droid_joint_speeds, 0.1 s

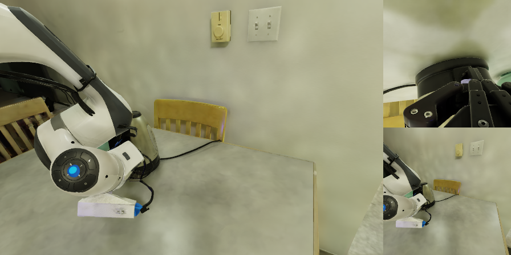R joints -23 30 12 -127 105 147 -140, 582 -17 52, 56 50 -66, -50 84 21, 0. Camera 279 -473 460, 76 46 -45, 48 -87 -8

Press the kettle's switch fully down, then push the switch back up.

[0.00, 0.05, -0.01, 0.02, 0.03, -0.01, -0.05, 1.00]
